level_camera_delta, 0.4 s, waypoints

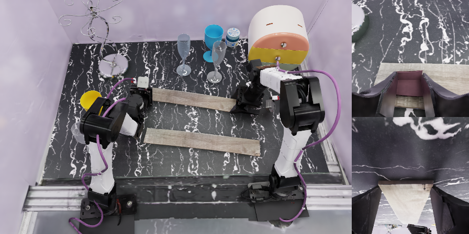R 225 951 568, -17 99 3, -19 0 -98, 69. L -167 929 637, 7 17 98, 99 8 -9, 36. Camera 962, -3 88 47, 100 3 0

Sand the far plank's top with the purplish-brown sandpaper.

R501506500499500499482 L499458491498498500464
